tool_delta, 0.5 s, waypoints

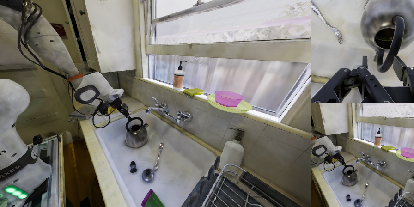R -188 409 574, 44 89 12, -61 19 77, 46. Camera 500, 1 46 89, 100 -1 0

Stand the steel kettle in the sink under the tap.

R469526493500492526501
